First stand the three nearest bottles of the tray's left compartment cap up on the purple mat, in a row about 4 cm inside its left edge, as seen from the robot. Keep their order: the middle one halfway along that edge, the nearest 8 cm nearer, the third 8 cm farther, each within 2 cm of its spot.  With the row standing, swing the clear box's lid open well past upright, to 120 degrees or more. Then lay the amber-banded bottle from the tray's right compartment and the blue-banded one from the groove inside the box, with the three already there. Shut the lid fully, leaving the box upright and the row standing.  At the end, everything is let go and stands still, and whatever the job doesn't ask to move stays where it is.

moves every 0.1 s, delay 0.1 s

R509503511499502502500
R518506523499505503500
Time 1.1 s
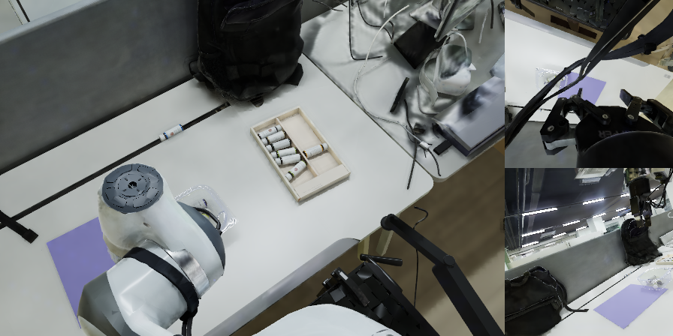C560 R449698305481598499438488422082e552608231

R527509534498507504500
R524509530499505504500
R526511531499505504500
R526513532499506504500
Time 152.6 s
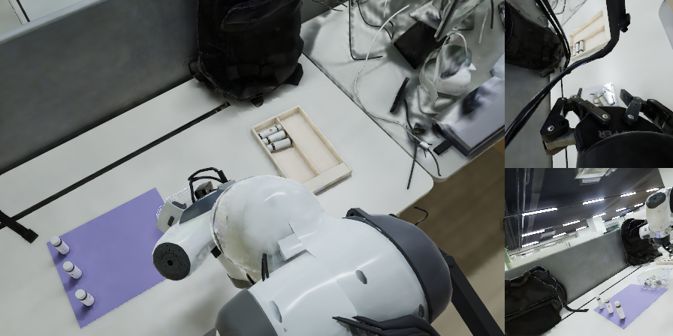C560 R482740362518574565534557425082e518602270

hold
hold
hold
hold
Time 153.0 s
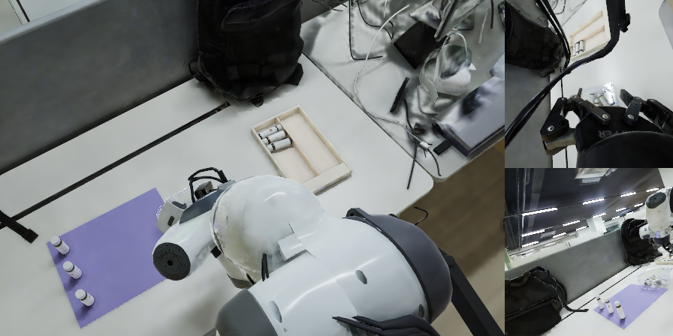C560 R482740362518574565534557425082e518602270

hold
hold
hold
hold
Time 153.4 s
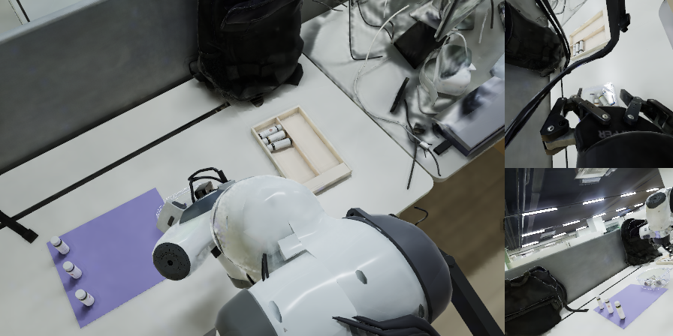C560 R482740362518574565534557425082e518602270

done
